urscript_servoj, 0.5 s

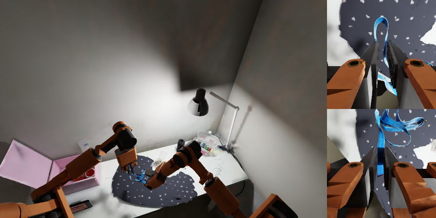R joints 134 -98 -131 -74 34 88 -21, 397 76 143, 16 39 -91, 93 -37 0, 8. L joints -115 -94 139 -90 -17 108 -87, 456 171 136, 0 0 -100, 56 -83 0, 10. Torso joints 100. Base. Camera 61 -1 890, 77 2 -64, 4 -100 1
servoj([2.3375, -1.7069, -2.2915, -1.2842, 0.5858, 1.5323, -0.3709]) # right
rq_move(227) # right
servoj([-2.0032, -1.6392, 2.4306, -1.5677, -0.2961, 1.8915, -1.5182]) # left
rq_move(219) # left
set_torso([0.100])
set_base([0.000, 0.000, 0.0000])

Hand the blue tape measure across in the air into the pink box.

servoj([2.3375, -1.7069, -2.2915, -1.2842, 0.5858, 1.5317, -0.3695]) # right
rq_move(129) # right
rq_move(255) # left
